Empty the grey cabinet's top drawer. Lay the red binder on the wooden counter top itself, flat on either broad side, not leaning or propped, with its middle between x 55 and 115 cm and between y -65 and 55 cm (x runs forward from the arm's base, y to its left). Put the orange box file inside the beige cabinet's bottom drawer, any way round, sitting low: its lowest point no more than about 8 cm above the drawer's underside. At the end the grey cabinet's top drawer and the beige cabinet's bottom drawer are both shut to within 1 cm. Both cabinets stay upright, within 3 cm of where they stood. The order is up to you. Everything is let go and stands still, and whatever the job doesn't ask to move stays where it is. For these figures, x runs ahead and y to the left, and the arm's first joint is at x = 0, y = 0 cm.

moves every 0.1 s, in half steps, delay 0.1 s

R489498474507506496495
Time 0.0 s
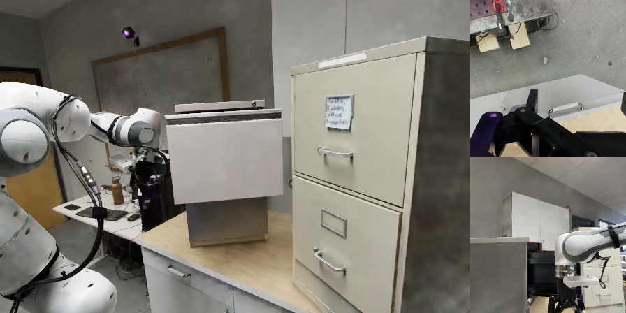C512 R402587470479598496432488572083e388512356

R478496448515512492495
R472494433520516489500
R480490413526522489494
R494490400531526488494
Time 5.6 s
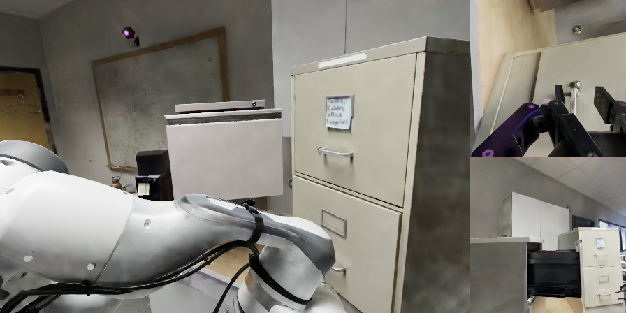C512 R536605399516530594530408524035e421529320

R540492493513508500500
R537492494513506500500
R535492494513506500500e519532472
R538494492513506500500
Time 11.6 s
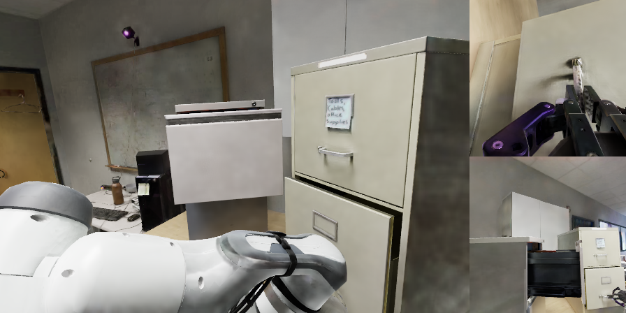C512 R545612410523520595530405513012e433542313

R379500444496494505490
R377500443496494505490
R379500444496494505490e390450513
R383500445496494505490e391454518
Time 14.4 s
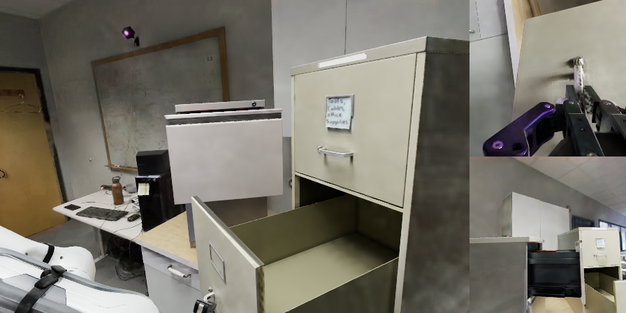C512 R476612376524522595528405515012e363529330

R462498487502496509490
R466498488502496509490
R468498488502496509490
R468498488502494509490
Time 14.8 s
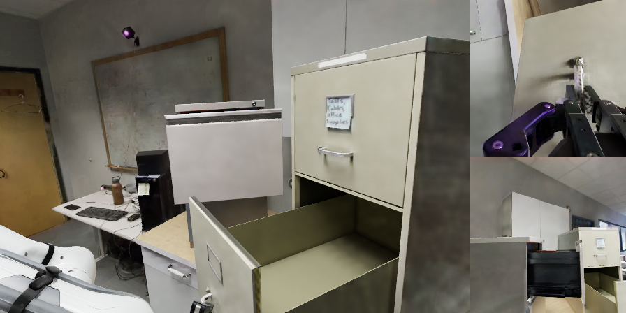C512 R474612376524522595528405515012e362529331

R468498488502494509490
R468498488502494509490
R468498488502494509490
R468498488502494509490
R468498488502494509490
R468498488502494509490
R468498488502494509490
R468498488502494509490
R468498488502494509528
R468498488502494509528
R470498489502496509528
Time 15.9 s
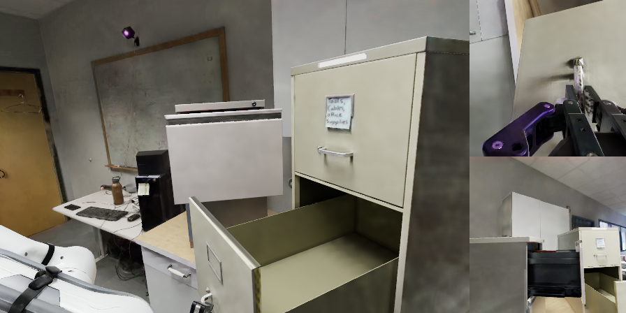C512 R474612376523522595528405515016e362529332

R479498492502498509519
R490498497502498507511
hold
R501500504
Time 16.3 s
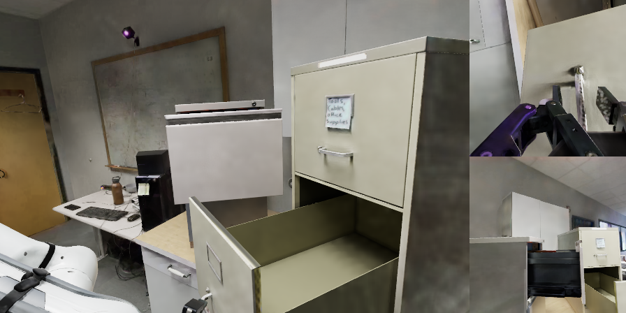C512 R470612374521522595531406515040e360530333

R503502503
R503502503
R504502501
hold
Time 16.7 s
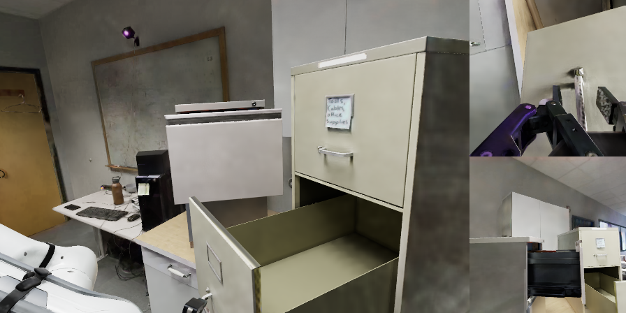C512 R470612375520522595531406515040e360530333

hold
hold
R491496472497502495500
R481488444496504491500
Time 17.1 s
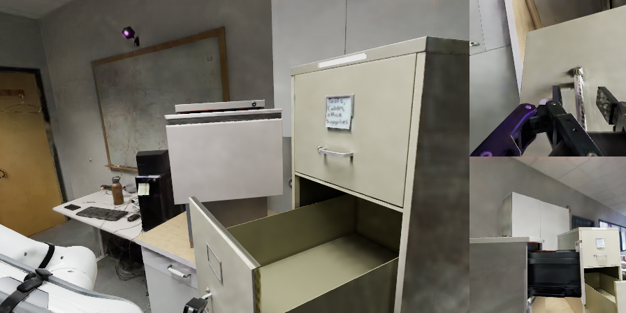C512 R470612374520521596531406515040e360530332

R480488446496504491500
R471450458495492482500
R461414476493478473500
R463382498489468466500
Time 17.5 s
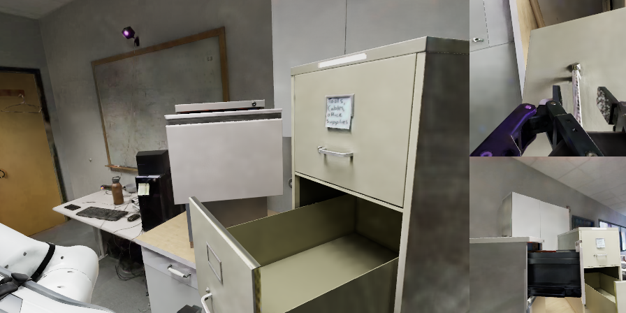C512 R468609368520522595527405517040e357531334

R468364509486462463500
R475358522484460462506
R476356531482460461506
R480354538482460461505
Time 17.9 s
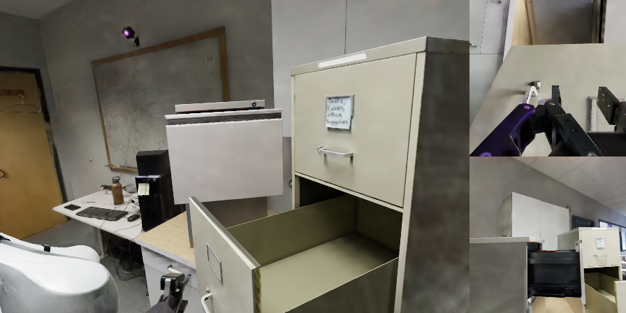C512 R463590368506526596507403525044e351535335

R485350545482460461500
R489348553482462461500
R491344560484462462500
R497344568484464462500
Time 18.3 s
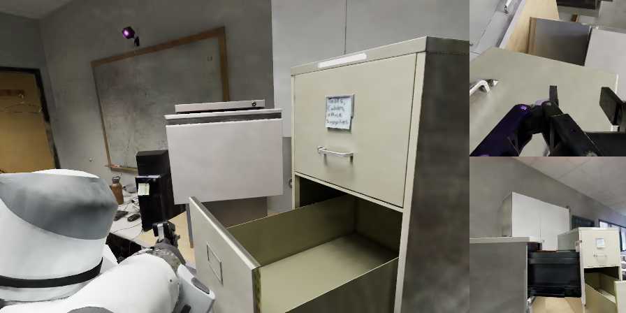C512 R461570374493536593483408534046e350539331

R503346576485464460500
R513352585485464460506
R520358594485462460506
R528364602484462462506
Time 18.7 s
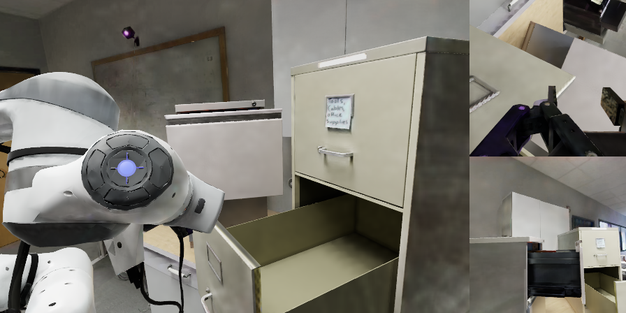C512 R461548384486547587458417538051e355539325

R537370609484464462500
R547376616483464459500
R552380622483466458500
R556384627484466456500
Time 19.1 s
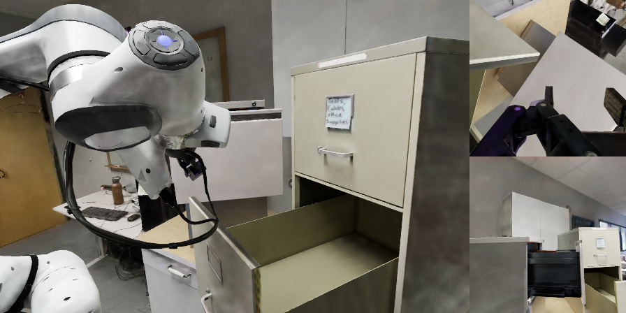C512 R463529397482557581437430535055e367533322

R559386632482468453500
R559388634483468451500
R558390636482468449500
R556392637482468449500
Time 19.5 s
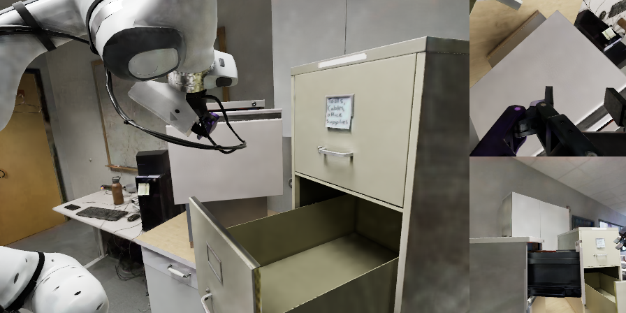C512 R468512413483565574420447528055e381524328

R553394639480468446500
R549398639480470446500
R544402640480470446500
R539406638481468444500
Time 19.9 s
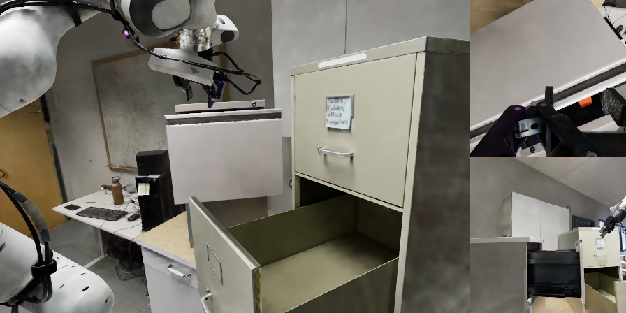C512 R472495430491572568407470520055e393516339

R537408638481468444500
R534412639481468444500
R532414641483470443500
R529444608485478458500
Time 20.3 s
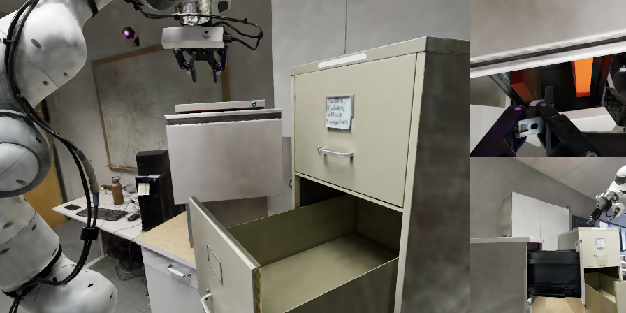C512 R475480446501576564401495508055e403511355

R526474576488486471500
R522496546489490482500
R519504528491492487500
R513508520494492492500
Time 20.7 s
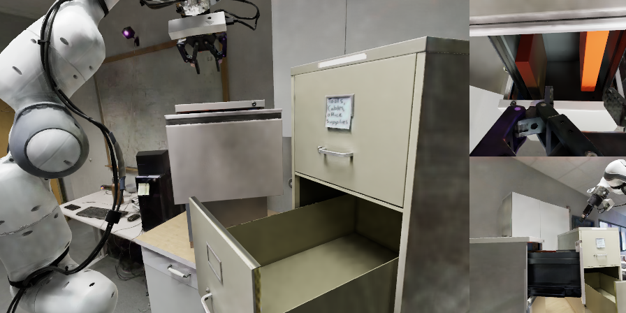C512 R477474455508578562400507504055e410511368

R511510520493492494500
R510512522495494494500
R509510519497496497500
R505506512
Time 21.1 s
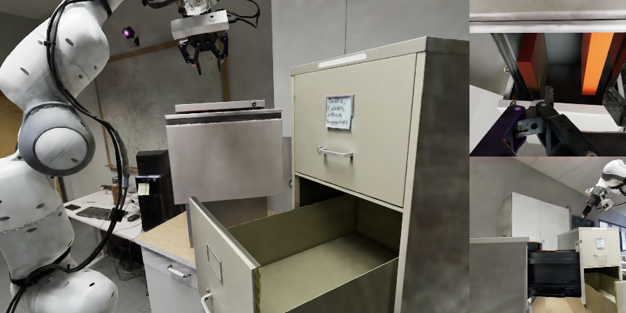C512 R478475457509579560401510501055e411511371

R501500504
R499496498
R497496495
R495496496
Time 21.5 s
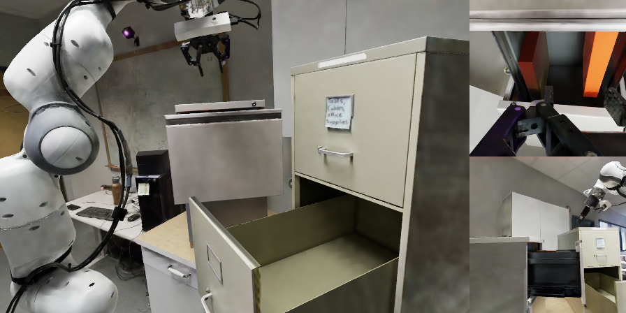C512 R479476458510580559401511501055e412511372

R494500498
R494500500
R494502500
R494502500
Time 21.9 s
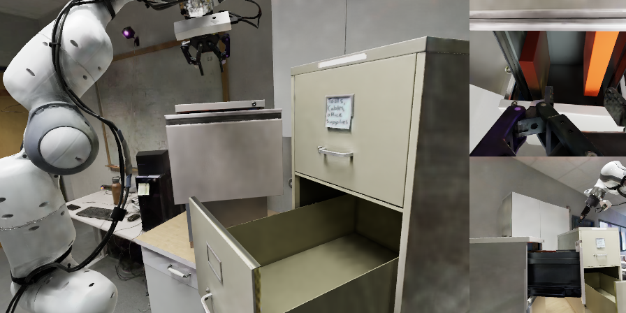C512 R479475458510580560401511501055e412511372

R494502498
R496502499
R496502499
hold
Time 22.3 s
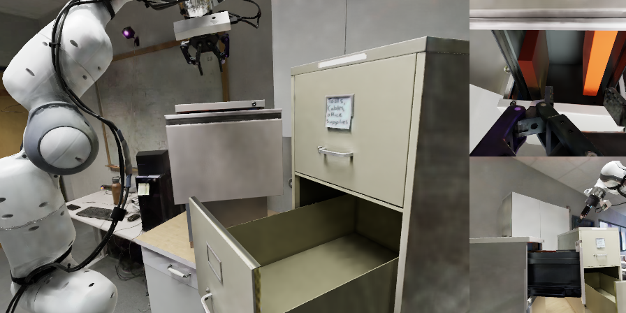C512 R478475458509580560401511500055e412511372

hold
hold
hold
hold
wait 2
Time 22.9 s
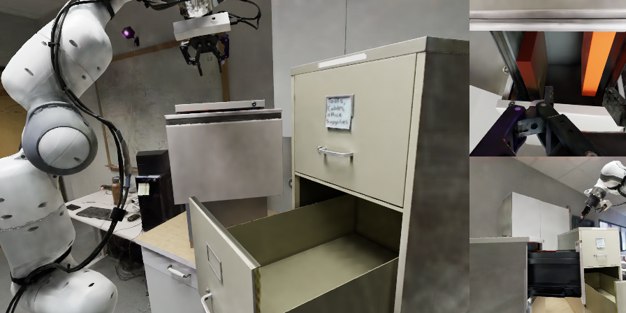C512 R478475458509580560401511500055e411511372

hold
R504524516495498503500
R506552531489494503500
R505564539486492504500
R509576546482492503500
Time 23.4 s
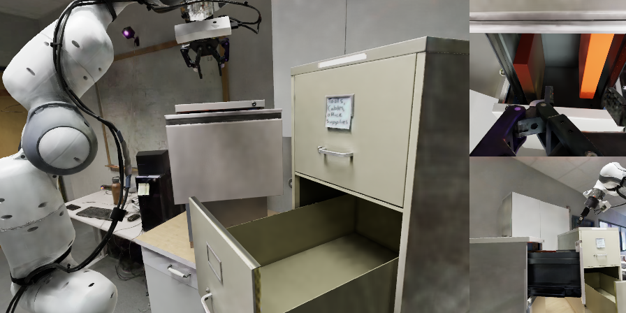C512 R478479459506581558400508498055e411511372

R515582548480490503500
R518576545482492499500
R519580541482492499500
R516584538480492498500
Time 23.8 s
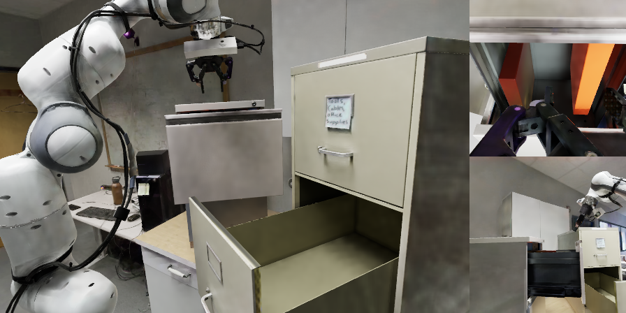C512 R478490466499586552400503493055e412511374

R514572531482494497500
R514576525482496497500
R513580519482498497500
R515574505485498495500
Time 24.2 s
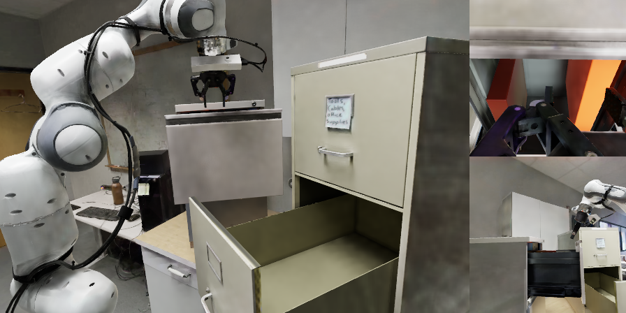C512 R478502470495590543400499490055e412511376

R513566491487498496500
R511542476493498494500
R508520465498498493500
R507504454500498492500
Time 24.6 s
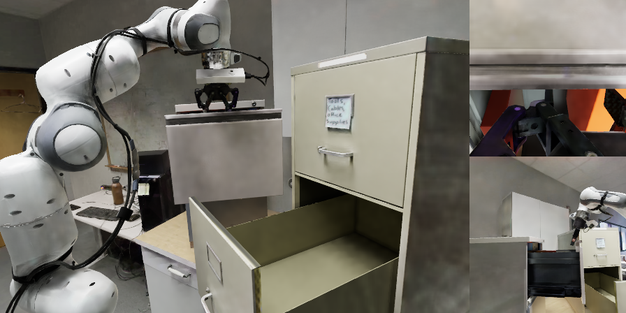C512 R479512469493593537401497490055e411511375

R507498448500498492500
R511498434500498494500
R516504417498500493500
R521506402497502495500
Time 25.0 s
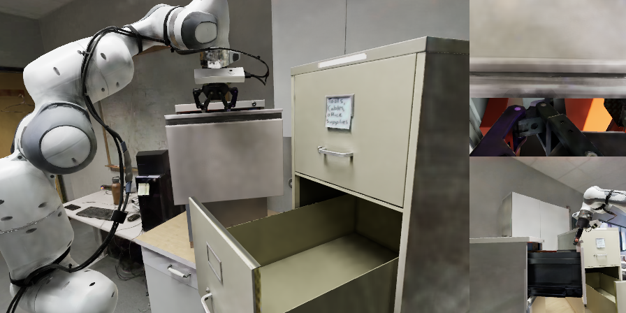C512 R479511465494592539401498489055e409511370

R521508394495502494500
R519508406495502494500
R519510414495500496500
R518510424495500496500
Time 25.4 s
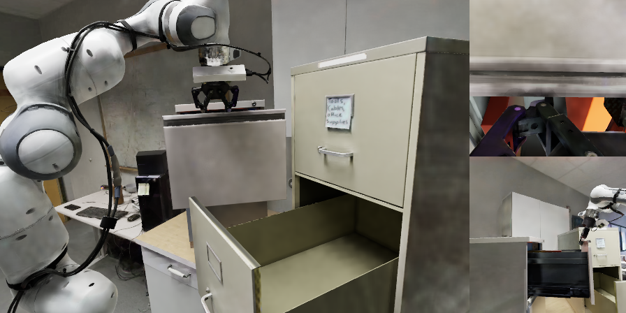C512 R480511456495592540401499490055e407510364

R518512432493500496500
R517512436493500496500
R517512441493500496500
R516512444492500498500
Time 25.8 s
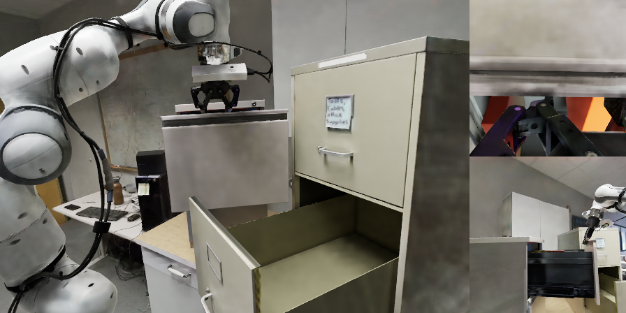C512 R480511450495591540401499489055e405510361

R516512444492500498500
R516512444490500497500
R516512444490500497500
R515512450490500497500
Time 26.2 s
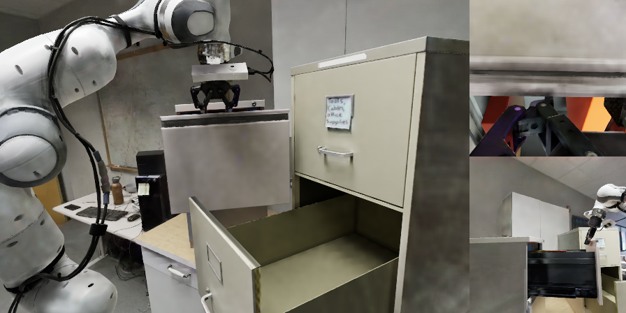C512 R481511447495591541401499489055e405511359

R515512455492500498500
R514512460492500498500
R515512463492500498500
R515512465492500498500
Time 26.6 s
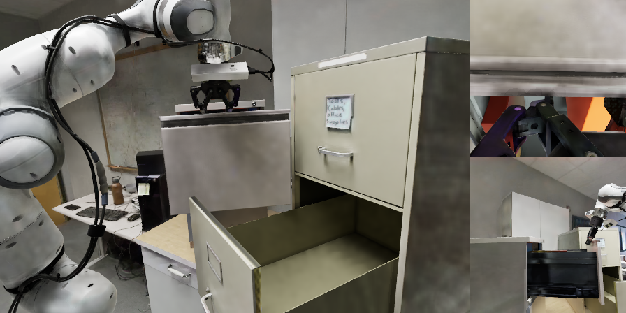C512 R481511446495591541401499489055e404511358

R515512465492500498500
R513510469492500498500
R512510472492500498500
R513510479494500498500
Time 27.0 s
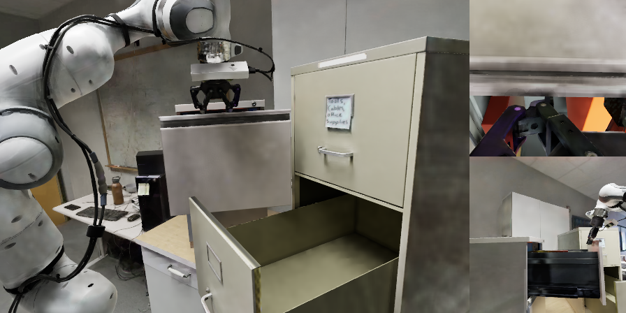C512 R481511444495592540401499489055e404511358

R511510484
R509508490
R506506495
R506506495
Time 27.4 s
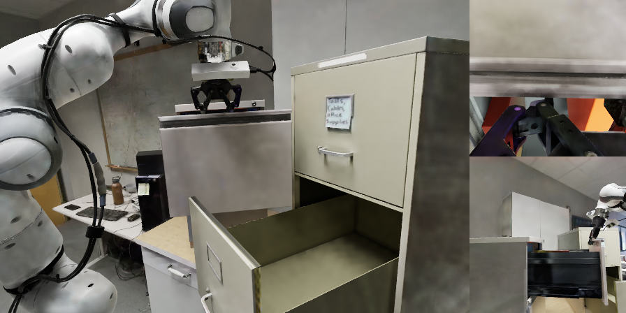C512 R482511442495592538401499490055e404511358

R506506495
R506506495
R506506495
R506506495
R506506495
R506506495
R506506495
R506506495
R510492522502500499500
R517478549508500500500
R519470562511500499500
R527460587516500501500
R531450613523500500500
R530448617523500499500
